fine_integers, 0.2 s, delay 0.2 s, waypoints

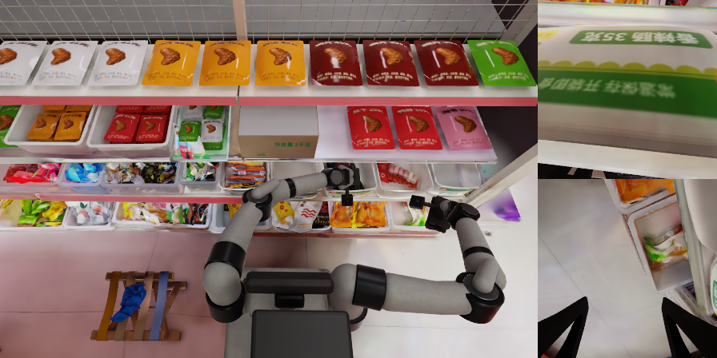R 301 -535 540, 11 -4 -99, 91 -39 12, 69. L 492 -243 495, 46 -10 -88, 0 99 -11, 65. Camera -106 33 1592, 47 2 -88, 2 -100 -1
30070,-53499,54029,25422,16771,1130,6882,49174,-24271,49471,-430,26555,-1468,6474

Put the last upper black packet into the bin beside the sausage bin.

30087,-53492,54028,25393,16789,1176,6962,49249,-24254,49511,-449,26530,-1505,7608
